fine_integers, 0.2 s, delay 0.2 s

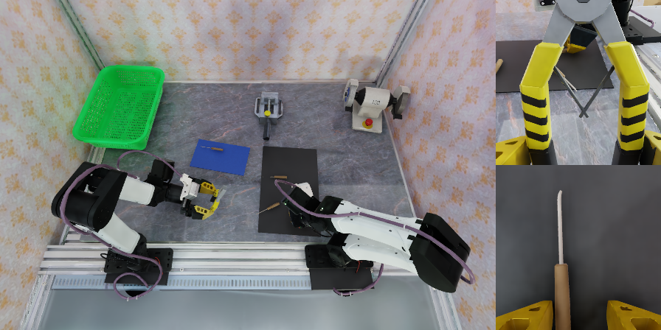R 139 -207 16, 40 4 -92, 19 -98 4, 30. L 161 82 81, -17 -96 -20, -99 17 1, 60. Camera -187 -30 928, 49 0 -87, -2 -100 -1
13941,-20699,1572,30578,3138,6380,2983,16079,8197,8138,12203,-14348,9796,6032

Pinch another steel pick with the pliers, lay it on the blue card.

13436,-21140,1088,30535,3181,5917,0,16078,8197,8138,12210,-14346,9787,5918
